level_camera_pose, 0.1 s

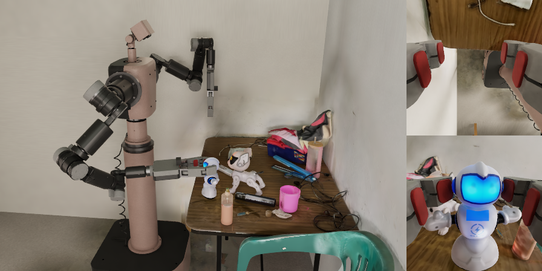R 46 682 1492, 99 -6 9, 9 -5 -99, 65. L 45 657 2205, 0 100 -2, -7 -2 -100, 105. Camera 875, 0 34 94, 100 0 0
R511671623599494509509495401065 L511664801500600498493498400105

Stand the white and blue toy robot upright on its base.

R508672624599493510510496401017 L511664802500600499493499400106
